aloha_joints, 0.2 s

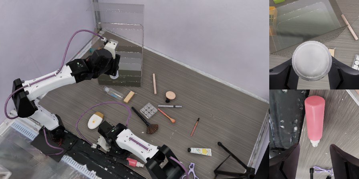R joints 77 92 64 -62 1 -27, 70 -71 73, 0 0 -100, 97 24 0, 51. L joints -30 76 76 -34 -30 -19, 360 185 273, 86 8 -50, 9 -100 0, 42. Camera -231 -288 1215, 47 28 -84, 51 -86 0
[-0.527, 1.333, 1.321, -0.593, -0.531, -0.334, 0.48, 1.336, 1.606, 1.121, -1.089, 0.009, -0.464, 0.57]

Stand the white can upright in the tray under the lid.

[-0.451, 1.467, 1.501, -0.587, -0.345, -0.191, 0.24, 1.336, 1.606, 1.121, -1.089, 0.009, -0.464, 0.58]
